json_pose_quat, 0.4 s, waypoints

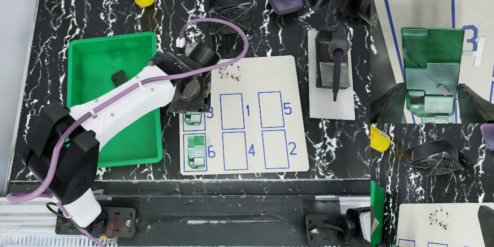R 418 -190 331, 87 33 -38, 11 -86 -49, 88. L 289 67 68, 27 -5 -96, -4 -100 4, 43. Camera 3 11 850, 29 9 -95, 4 -100 -8
{"right": {"position": [0.418, -0.190, 0.331], "rotation": [0.248, -0.826, 0.083, -0.499], "gripper": 0.088}, "left": {"position": [0.289, 0.067, 0.068], "rotation": [0.024, 0.990, -0.016, 0.138], "gripper": 0.043}}

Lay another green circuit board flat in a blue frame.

{"right": {"rotation": [0.248, -0.826, 0.083, -0.500]}, "left": {"position": [0.299, 0.067, 0.045], "rotation": [0.010, 0.986, 0.023, 0.166], "gripper": 0.030}}
